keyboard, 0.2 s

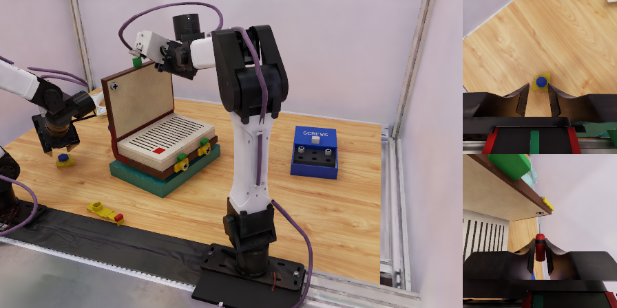R -132 357 1036, -43 35 84, 27 -83 48, 21. L -482 570 971, -44 64 63, 83 2 56, 43. Camera 623, 0 52 86, 100 0 0

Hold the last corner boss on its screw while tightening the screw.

R> x21 L> a2 f4 w2
